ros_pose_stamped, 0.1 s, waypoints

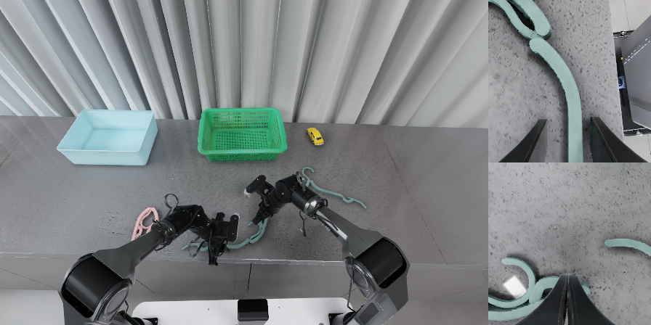R 335 -74 42, 18 21 -96, 73 -68 -1, 0. L 231 54 13, -4 -43 -90, -100 10 0, 32. Camera -47 16 788, 63 -3 -78, -2 -100 2
right_pose: {position: {x: 0.3350, y: -0.0740, z: 0.0415}, orientation: {x: -0.908, y: -0.395, z: -0.126, w: 0.061}}
right_gripper: {position: 0.0000}
left_pose: {position: {x: 0.2314, y: 0.0535, z: 0.0131}, orientation: {x: 0.656, y: -0.722, z: 0.150, w: 0.162}}
left_gripper: {position: 0.0316}

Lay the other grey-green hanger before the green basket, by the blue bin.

right_pose: {position: {x: 0.3356, y: -0.0665, z: 0.0424}, orientation: {x: -0.899, y: -0.409, z: -0.139, w: 0.068}}
left_pose: {position: {x: 0.2286, y: 0.0495, z: 0.0137}, orientation: {x: 0.657, y: -0.718, z: 0.157, w: 0.168}}
left_gripper: {position: 0.0111}
